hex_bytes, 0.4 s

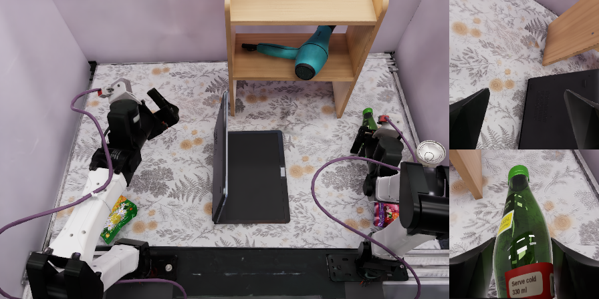R 398 901 540, 20 29 93, 98 2 -22, 61. L -209 726 525, 9 41 91, 85 -51 14, 90. Camera 959, -5 87 49, 100 5 0

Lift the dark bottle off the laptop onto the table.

7B38068197F77FA7F2C46800800800800800800000
